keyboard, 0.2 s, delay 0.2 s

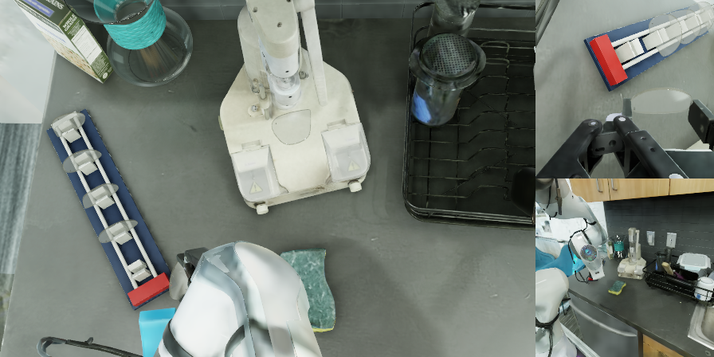R -189 798 127, -51 66 54, 7 -60 80, 57. Camera 888, -10 95 31, 99 10 0

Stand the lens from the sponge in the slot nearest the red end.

> a9 w1 k3 e6 j4 x40
